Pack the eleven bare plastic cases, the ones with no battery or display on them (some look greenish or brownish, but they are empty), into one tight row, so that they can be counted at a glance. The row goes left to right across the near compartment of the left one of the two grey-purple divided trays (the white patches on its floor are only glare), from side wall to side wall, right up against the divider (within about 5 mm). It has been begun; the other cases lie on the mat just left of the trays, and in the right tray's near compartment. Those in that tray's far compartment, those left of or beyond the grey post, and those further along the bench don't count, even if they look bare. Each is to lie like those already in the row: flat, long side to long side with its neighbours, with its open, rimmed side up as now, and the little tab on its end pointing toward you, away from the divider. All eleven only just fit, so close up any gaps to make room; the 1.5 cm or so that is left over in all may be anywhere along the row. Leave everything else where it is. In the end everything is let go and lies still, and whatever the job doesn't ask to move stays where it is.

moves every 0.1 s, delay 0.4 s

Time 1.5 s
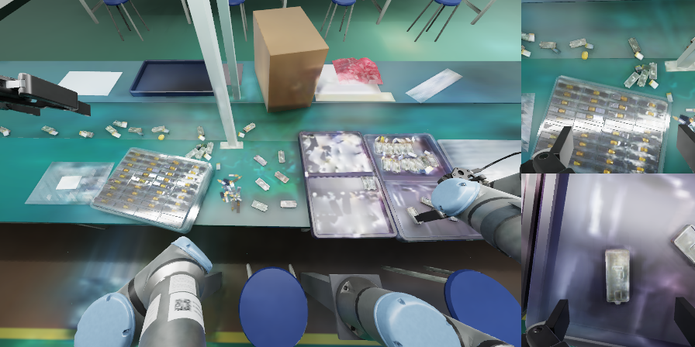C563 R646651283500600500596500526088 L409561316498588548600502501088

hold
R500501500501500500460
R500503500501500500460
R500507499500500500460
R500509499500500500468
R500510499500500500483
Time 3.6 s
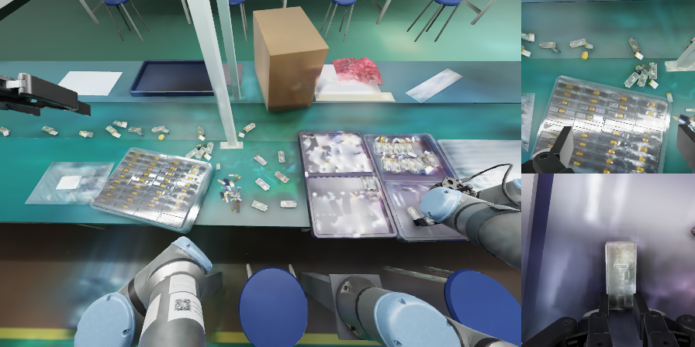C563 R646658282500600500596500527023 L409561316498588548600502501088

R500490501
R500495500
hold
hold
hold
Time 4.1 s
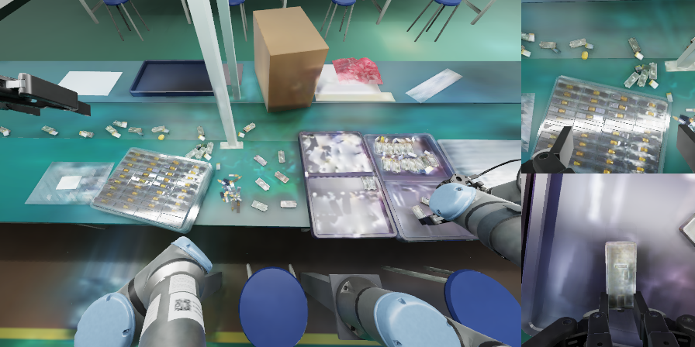C563 R646652282500600500596500527023 L409561316498588548600502501088

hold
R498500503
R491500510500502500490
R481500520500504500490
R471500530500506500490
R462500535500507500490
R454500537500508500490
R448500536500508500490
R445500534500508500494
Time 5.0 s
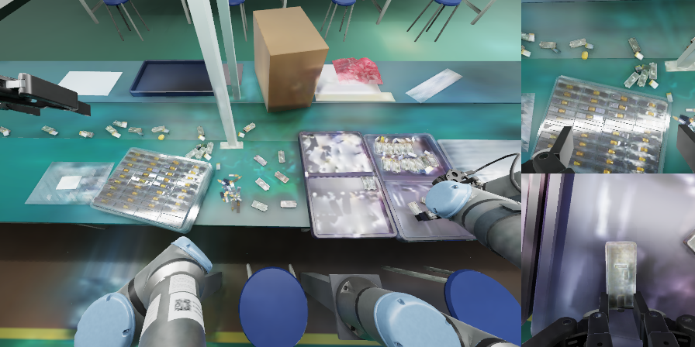C563 R642652287500600500597500524023 L409561316498588548600501501088

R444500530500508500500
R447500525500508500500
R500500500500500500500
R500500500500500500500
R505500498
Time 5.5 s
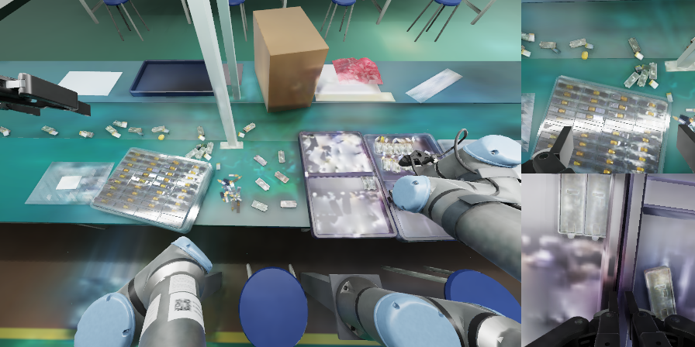C563 R617652304500600500599500510008 L409561316498588548600501501088

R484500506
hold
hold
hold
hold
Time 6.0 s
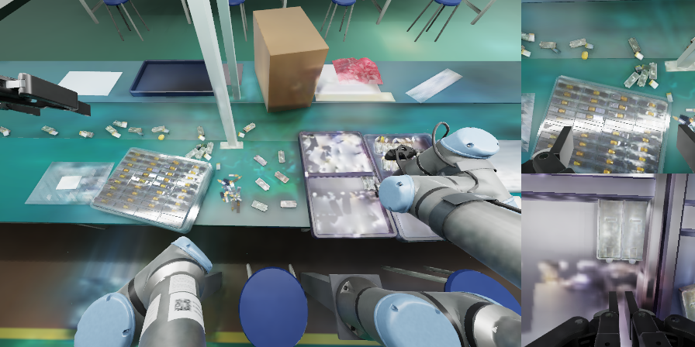C563 R612652306500600500600500508008 L409561316498588548600501501088

R504501499500499500500
R512500496500496500500
R524500492500493500500
R534500487500490500500
R540500484500488500500
R541500481500487500500
R538500481500487500500
R531500483500490500500
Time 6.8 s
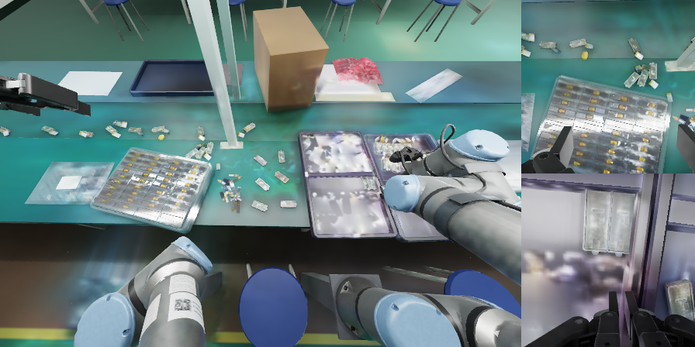C563 R618652304500600500599500513008 L409561316498588548600501501088

R520500489500493500500
R509500495
hold
hold
hold
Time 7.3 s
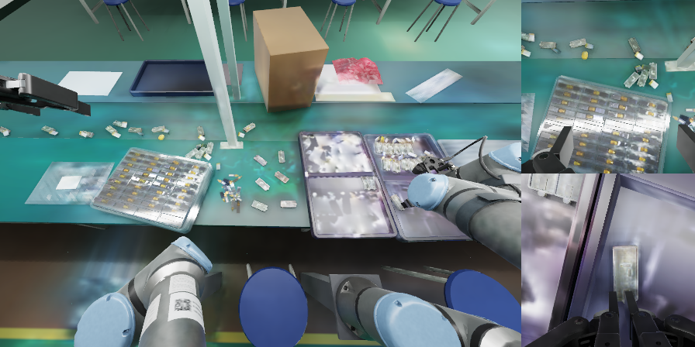C563 R635652295500600500595500532008 L409561316498588548600501501088

hold
R500502501500500500523
R500503501500500500523
R500506500500501500522
R500509499500501500509
R500511499
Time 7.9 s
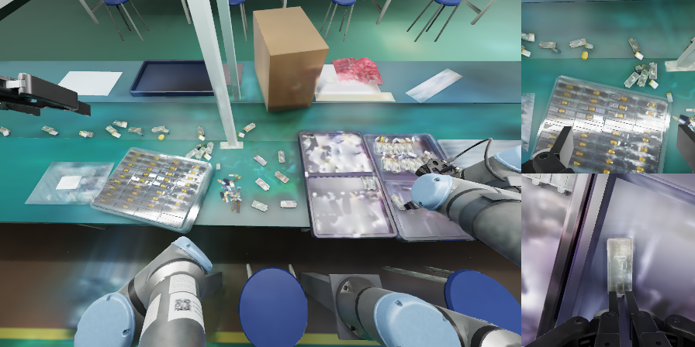C563 R636652295500600500594500533009 L409561316498588548600501501088

R500512499
R500511499
R500511499
R500507499
R500505499
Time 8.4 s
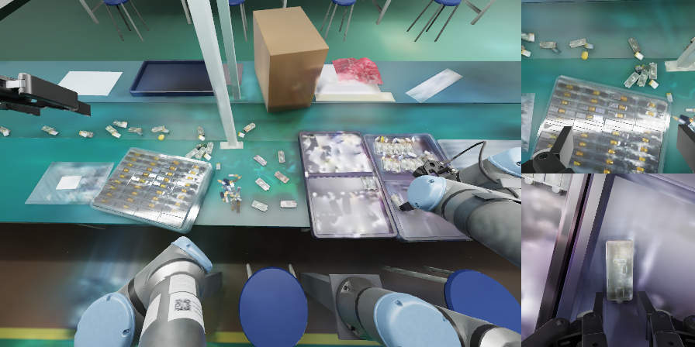C563 R636655295500600500595500532031 L409561316498588548600501501088

R500504499
R500504500500500500477
R500503499500500500477
R500501499500500500478
R500500499500500500485
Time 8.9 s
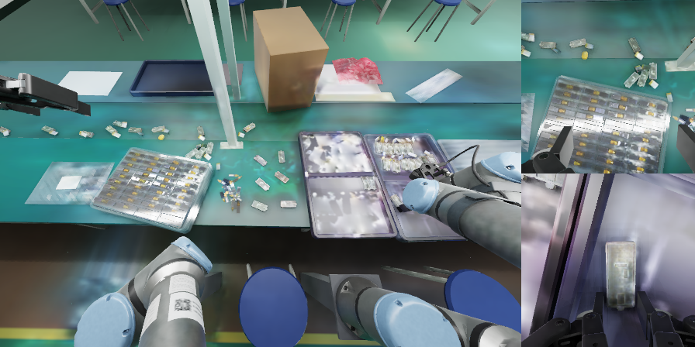C563 R636659295500600500595500532031 L409561316498588548600501501088

R500495499500500500485
R500491499500500500485
R500486500
R500486501
R500485501
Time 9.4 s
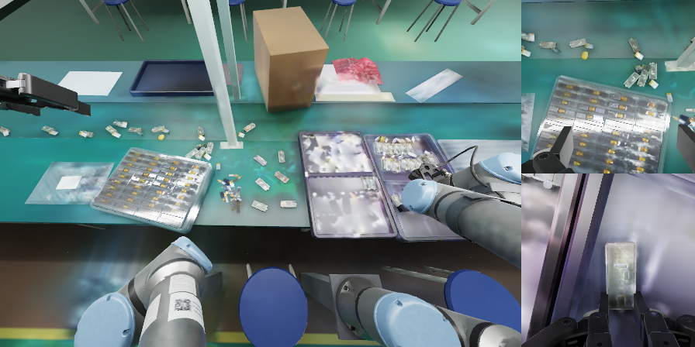C563 R636659295500600500595500532023 L409561316498588548600501501088

R500486501
R500490501
R500495501
hold
hold
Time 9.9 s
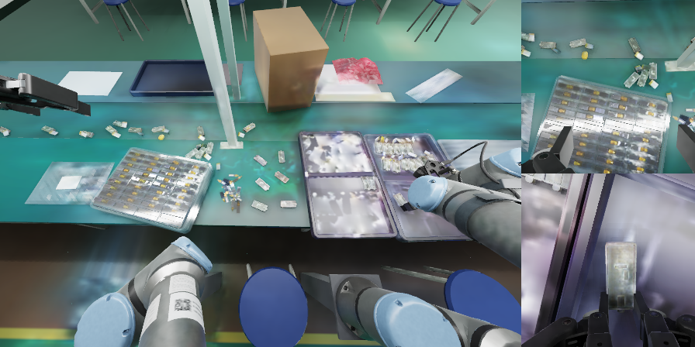C563 R636653295500600500595500532023 L409561316498588548600501501088

R497499503500501500490
R487500509500504500490
R474500517500507500490
R461500523500510500490
R452500525500512500490
R447500523500514500490
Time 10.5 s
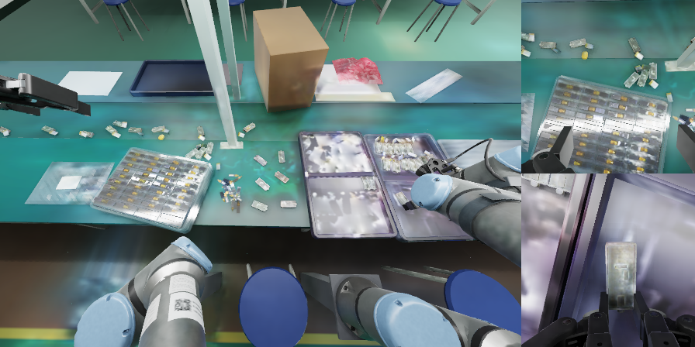C563 R634652296500600500595500531023 L409561316498588548600501501088

R447500520500514500490
R451500516500513500490
R460501512500510500490
R474501506500506500490
R489500502
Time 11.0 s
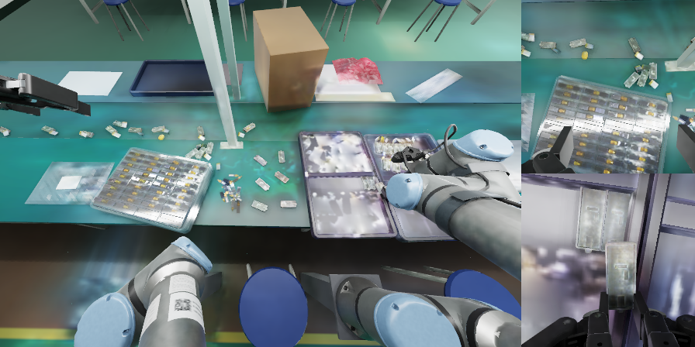C563 R616652305500600500599500514023 L409561316498588548600501501088

R498500500
hold
hold
hold
R501505500
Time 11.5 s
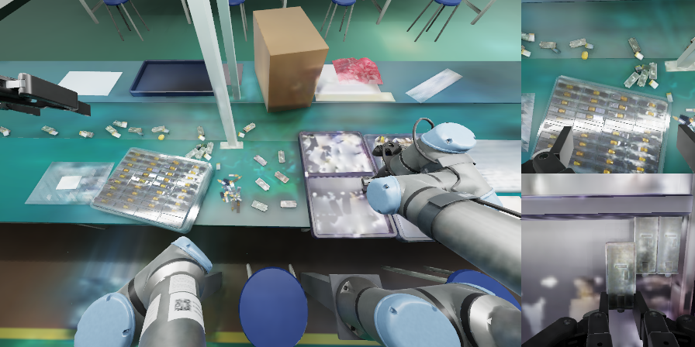C563 R602652310500600500600500503023 L409561316498588548600501501088

R501509500
R501513500
R501512499
R501512499
R500512499
R501509500
R503505500
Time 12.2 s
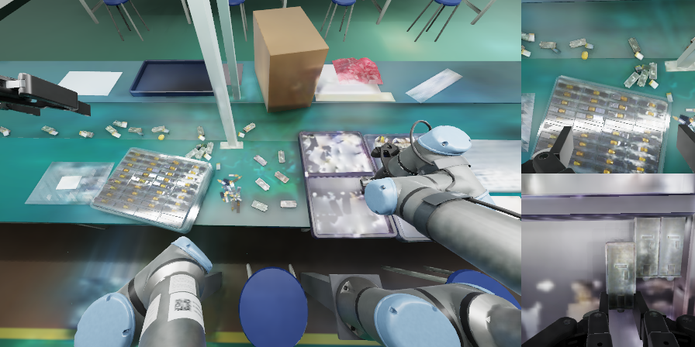C563 R603655310500600500600500503023 L409561316498588548600501501088

R503502500500500500514
R501501500500500500508
R500502496500500500508
R500503492
R500502488
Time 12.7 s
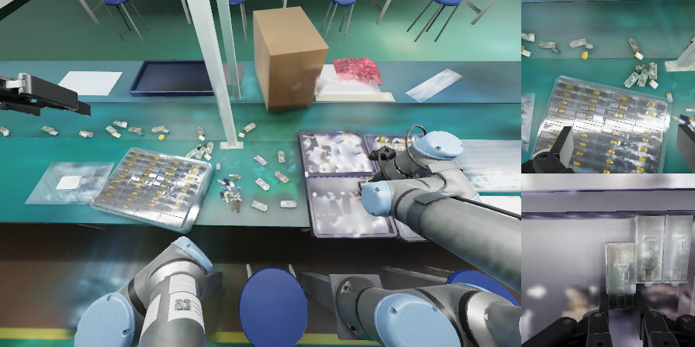C563 R603658310500600500600500503023 L409561316498588548600501501088

R500501489
R500500492500501500481
R500500496500501500481
R499499505500500500482
R499500510
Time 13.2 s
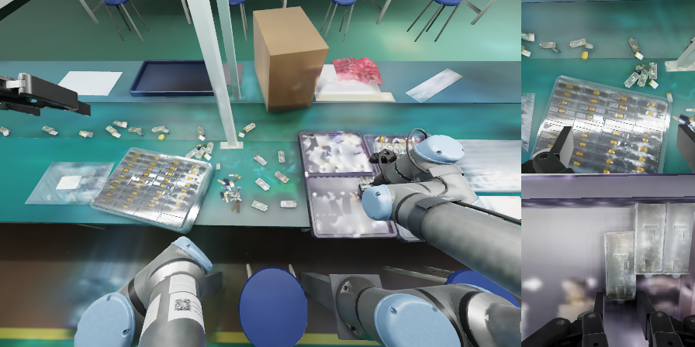C563 R604659306500600500600500503030 L409561316498588548600501501088

R499500509
R500501508
R500500509
R500500510
R500500507
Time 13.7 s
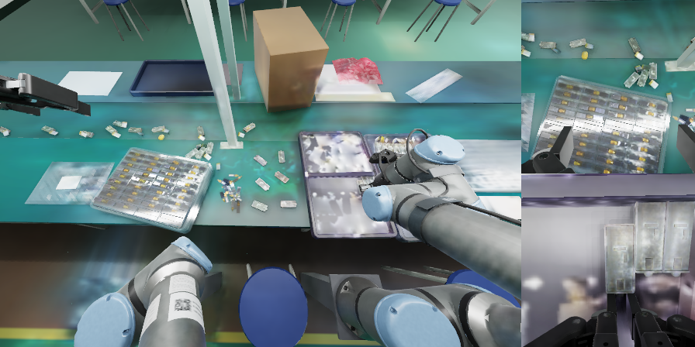C563 R603659308500600500600500503011 L409561316498588548600501501088

R500500505
R500500504
R500500503
R500496499
R500491497
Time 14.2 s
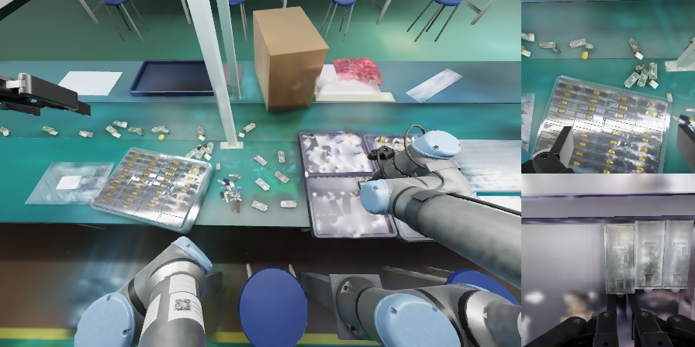C563 R603659311500600500600500503011 L409561316498588548600502501088

R500486496
R500485498
R500485500500492500527
R500485500500484500527
R500491501500486500527
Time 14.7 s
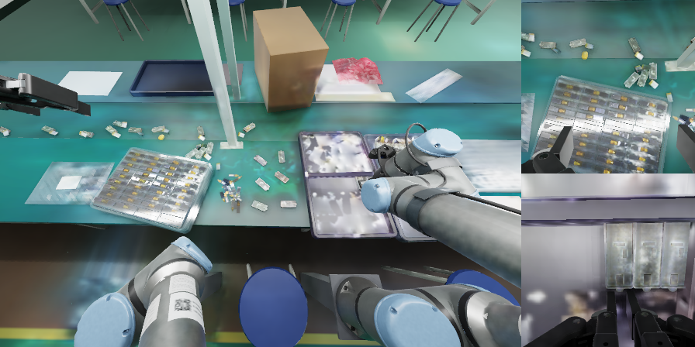C563 R603657310500600500600500503011 L409561316498588548600502501088

R500495500500494500514
R499500501
R499500500
hold
hold
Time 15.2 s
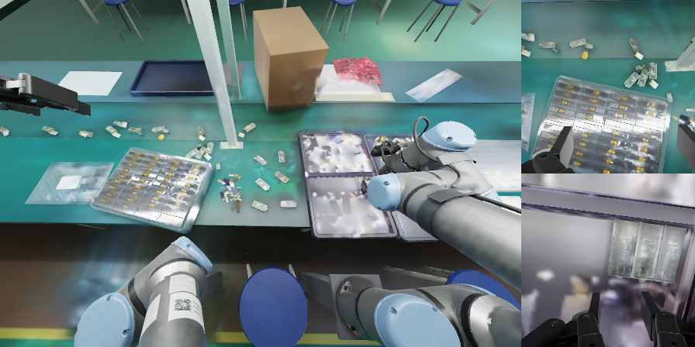C563 R604652310500600500599500517039 L409561316498588548600502501088

hold
R501500500
R506499501500498500500
R512499502500496500500
R519499503500493500500
R525500502500491500500
R531499502500489500500
R536499502500488500500
R540499501500487500500
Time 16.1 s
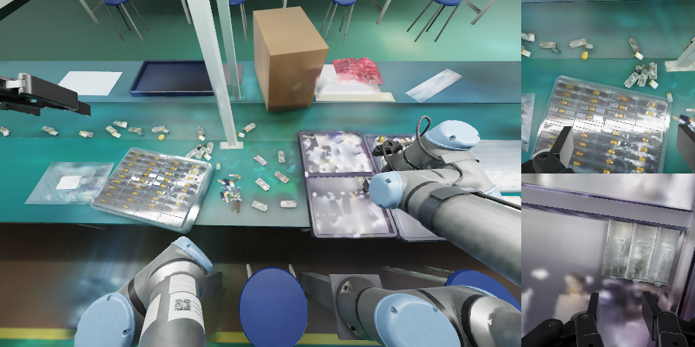C563 R606652311500600500598500520039 L409561316498588548600502501088

R544499499500485500500
R546499497500484500500
R549500494500484500500
R550501491500484500500
R551501489500484500500
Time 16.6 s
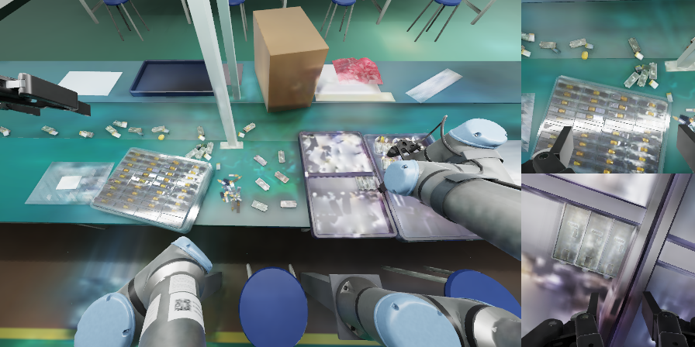C563 R623651312500600500592500540039 L409561316498588548600502501088

R549500487500484500500
R548501485500485500500
R545501483499485500500
R542502483499486500500
R537501484500488500500
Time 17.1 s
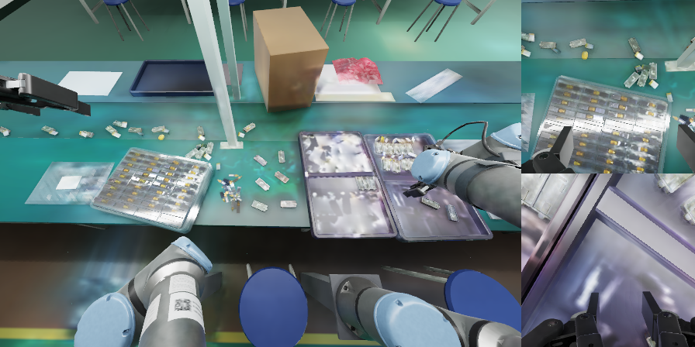C563 R644651308500600500580500560039 L409561316498588548600502501088

R533502484500490500500
R527501487500492500500
R520501490500493500500
R511501493500496500500
R505501497
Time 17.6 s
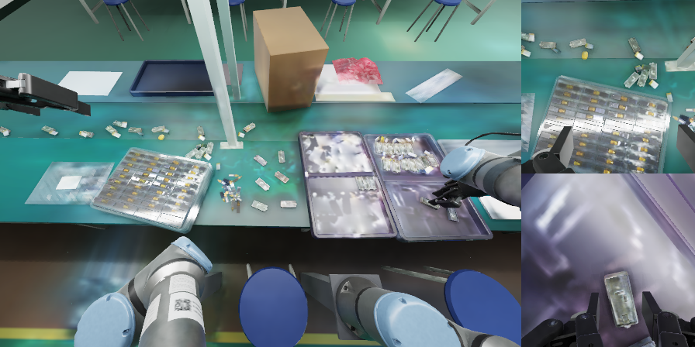C563 R663651301500600500565500576039 L409561316498588548600502501088

hold
hold
hold
hold
R501505499500497500500
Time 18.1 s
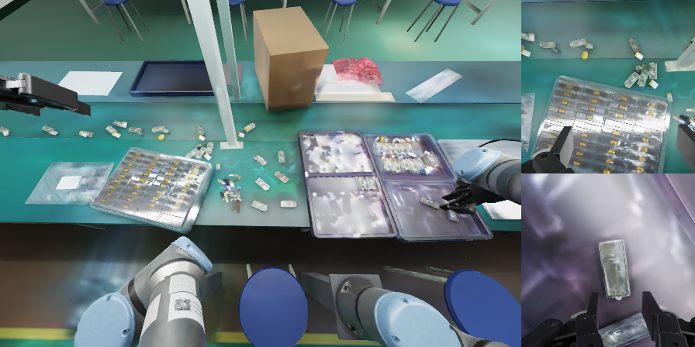C563 R669652298500600500560500580039 L409561316498588548600502501088

R501509499500493500500
R500512498500491500500
R500512498500491500500
R500512498500495500500
R500512498
R499508499
R499506499
R499505500
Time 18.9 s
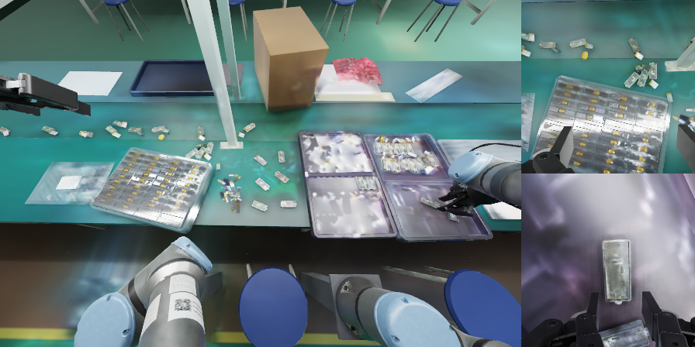C563 R670656297500600500550500587039 L409561316498588548600502501088

R499504499499500500469
R499502499499500500469
R500501499500500500470
R500500500500500500485
R500495500500500500485
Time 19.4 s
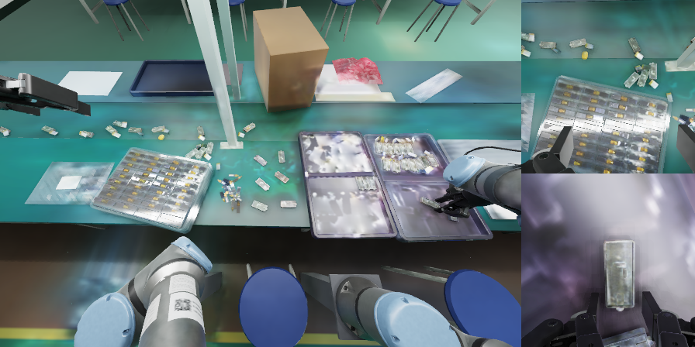C563 R670659297500600500550500586039 L409561316498588548600502501088

R499491500500500500485
R500486501
R500485501
R500485501500508500490
R500485501500516500490
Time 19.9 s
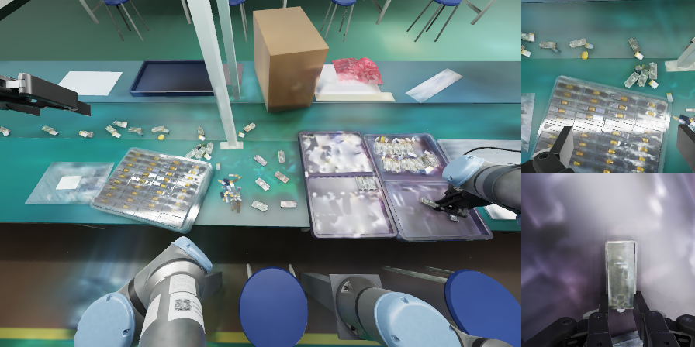C563 R670658297500600499550500587023 L409561316498588548600502501088

R500490501500514500490
R501495500500506500490
hold
hold
hold
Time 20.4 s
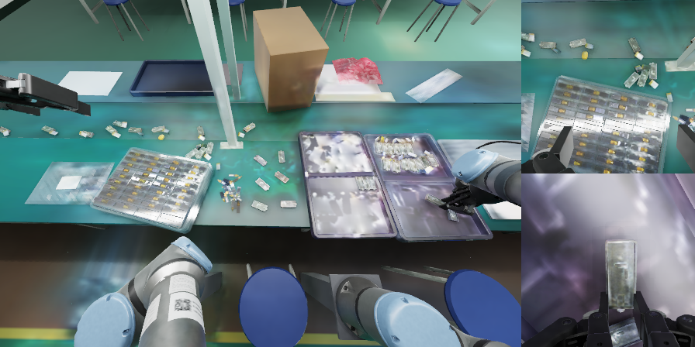C563 R670652297500600499562500579023 L409561316498588548600502501088

hold
R499500501
R494499504500502500490
R488499507500504500490
R481499510500506500490
R476499512500508500490
R470498515501510500490
R465498516501512500490
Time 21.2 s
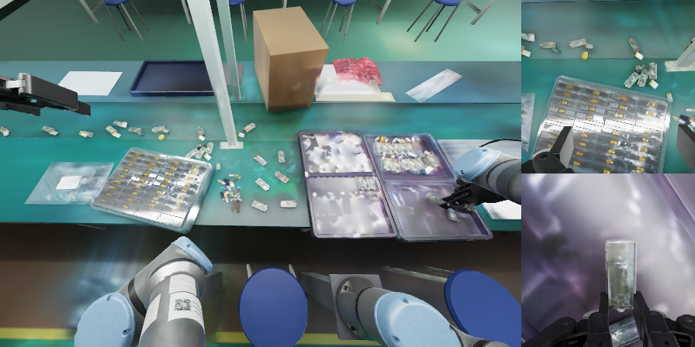C563 R669652298500600499563500578023 L409561316498588548600502501088

R461498517500513500490
R457498517500514500490
R454499515500515500490
R452499513500515500490
R452499512500516500490
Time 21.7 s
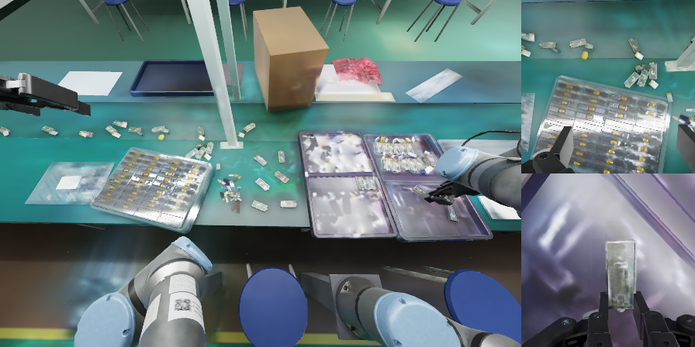C563 R654651305500600500575500566023 L409561316498588548600502501088

R451499510500516500490
R451500507500517500490
R451500505500516500490
R453500502501516500490
R455500500501515500490
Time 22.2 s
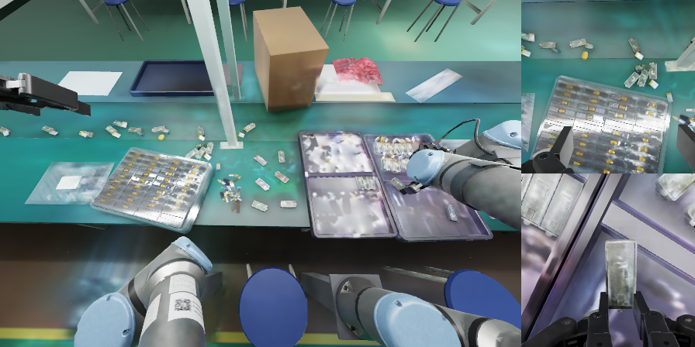C563 R633651311500600499589500546023 L409561316498588548600502501088

R459501499500515500490
R462501498500514500490
R466501496500513500490
R470501495500511500490
R475501496500509500490
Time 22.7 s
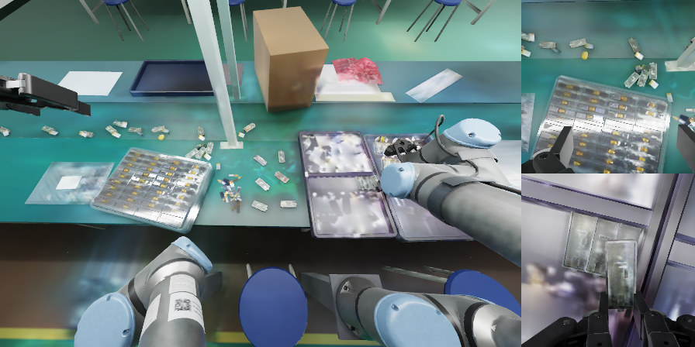C563 R612651312500600500597500523023 L409561316498588548600502501088

R480501496500508500490
R485501496500506500490
R491500498500504500490
R496500499
hold
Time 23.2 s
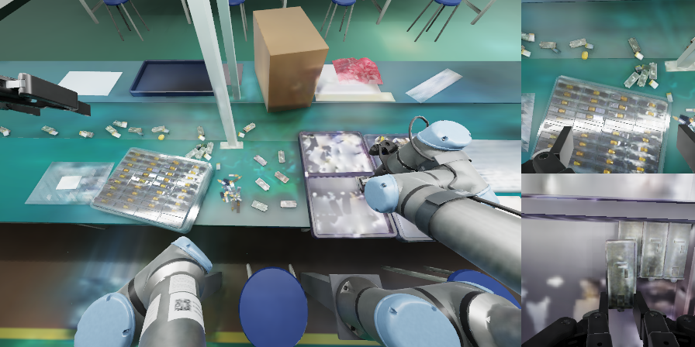C563 R600652310500600500600500507023 L409561316498588548600502501088

hold
hold
hold
R499505499
R499509499
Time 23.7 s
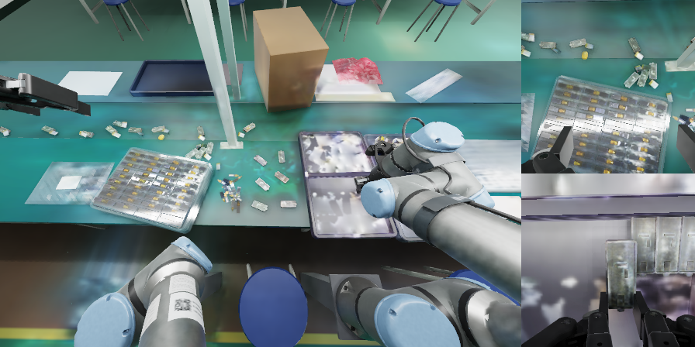C563 R597652310500600500600500502023 L409561316498588548600502501088

R500513500
R500512500
R500513500
R500512500
R502509500
R503505500
R503502500500500500514
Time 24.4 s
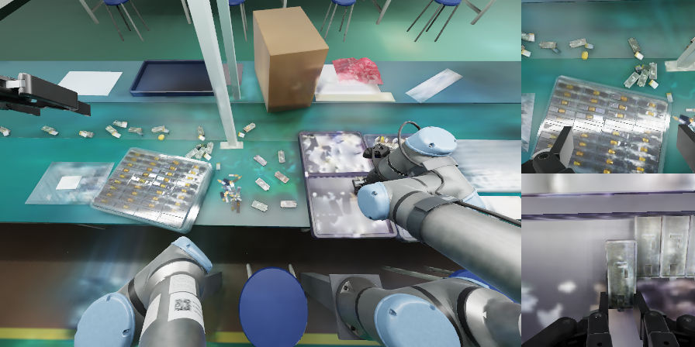C563 R597656309500600500600500502023 L409561316498588548600502501088

R501502500500500500507
R500502496500500500507
R500503492
R500501490
R500500490
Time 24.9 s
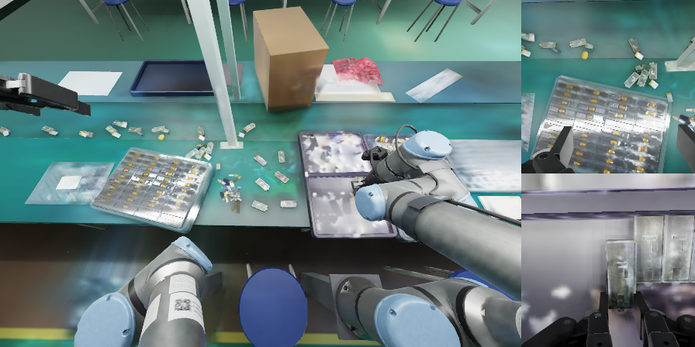C563 R597659309500600500600500502026 L409561316498588548600502501088

R500499494500500500482
R500500496500500500482
R500500504500500500483
R500500510
R500500514
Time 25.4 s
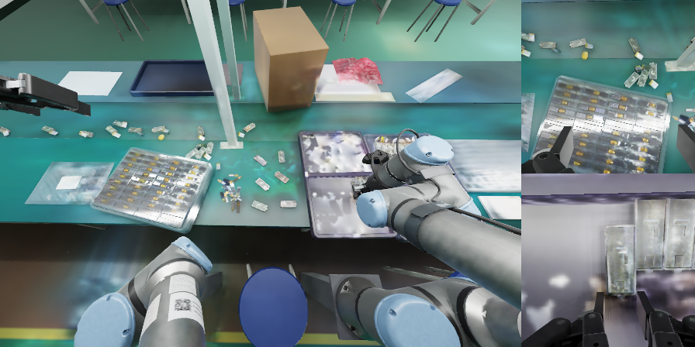C563 R597659306500600500600500502029 L409561316498588548600502501088

R500500513
R500500509
R500500507
R500500506
R500500505
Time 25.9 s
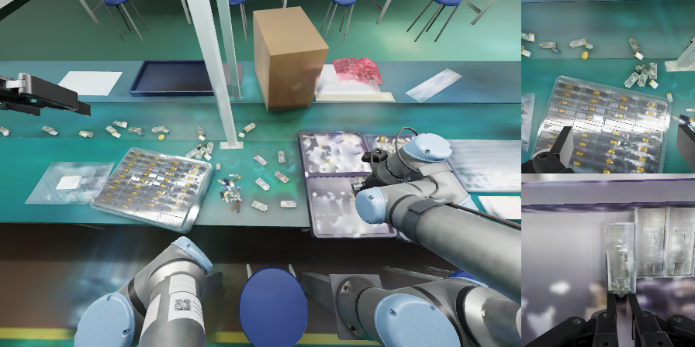C563 R597659309500600500600500502011 L409561316498588548600502501088

R500500503
R500496500
R500491498
R500486497
R500485498
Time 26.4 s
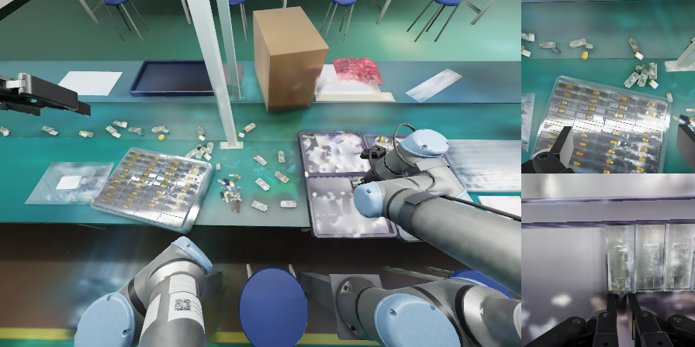C563 R597659311500600500600500502011 L409561316498588548600502501088

R500485499500508500527
R500485500500516500527
R500490500500514500526
R500496501501506500514
hold
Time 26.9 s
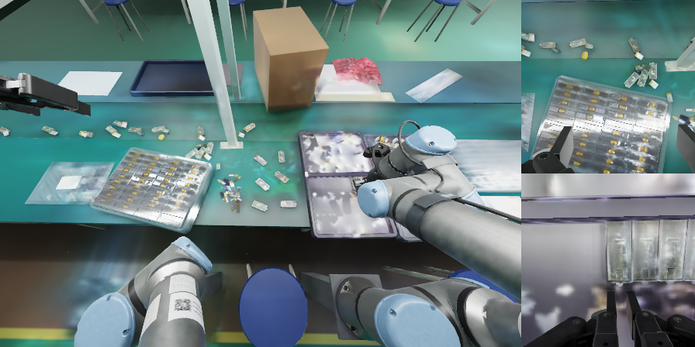C563 R597654310500600499600500500012 L409561316498588548600502501088

hold
hold
hold
R501500500
R503500500500503500500
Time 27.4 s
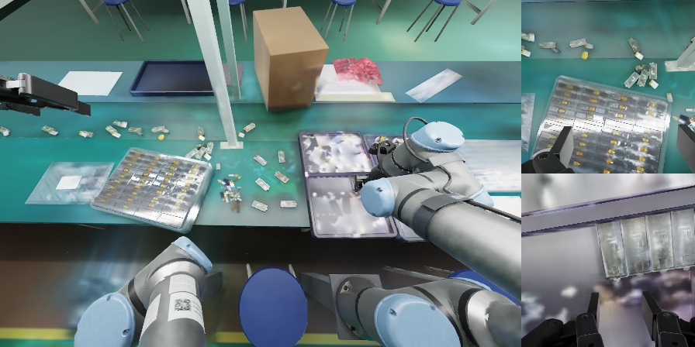C563 R597652310500600500599500488038 L409561316498588548600502501088

R506499501500507500500
R510499503500513500500
R513499504499516500500
R516499505499520500500
R519499505500523500500
R522499505500527500500
R525499505500530500500
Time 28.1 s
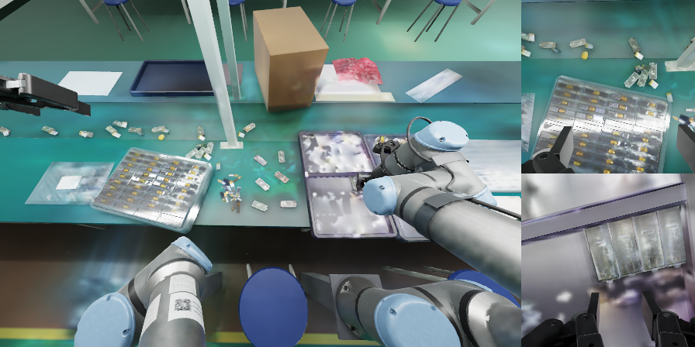C563 R600651311500600500597500475038 L409561316498588548600502501088

R528498506500532500500
R530498505500535500500
R533499504500537500500
R535499502500539500500
R537499501500539500500
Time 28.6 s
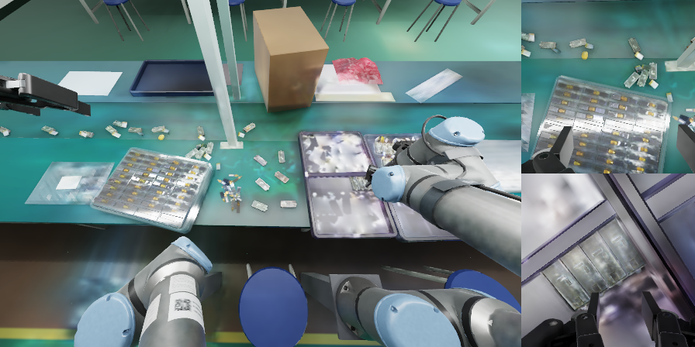C563 R610651313500600500578500437038 L409561316498588548600502501088

R538499501500540500500
R540500499500541500500
R541500497500543500500
R542500496500543500500
R543501494500543500500
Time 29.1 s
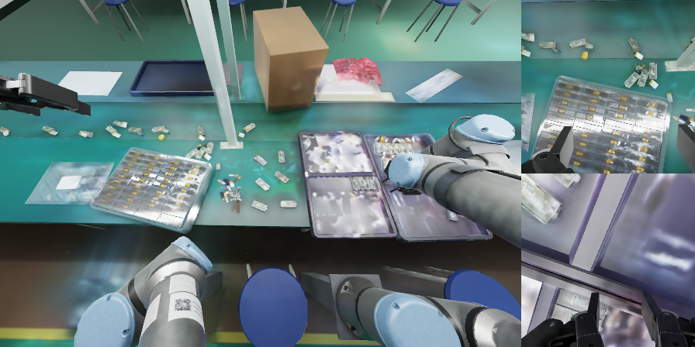C563 R625650314500600500534500406038 L409561316498588548600502501088

R543501492500542500500
R543501490500542500500
R542501490500540500500
R541502488500539500500
R539502487500538500500
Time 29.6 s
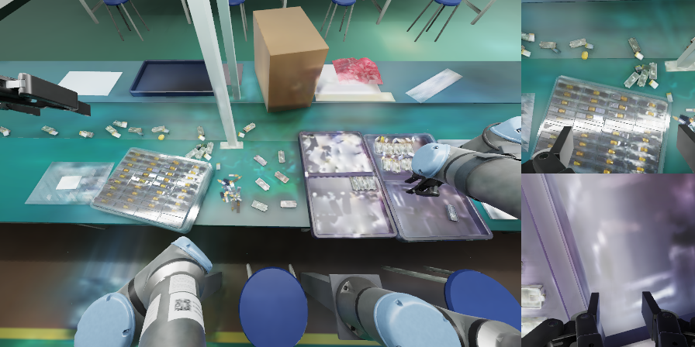C563 R645650312500600500461500408038 L409561316498588548600502501088

R537502485500537500500
R535502485500534501500
R533502485500531501500
R530502486500529500500
R527502486499526500500
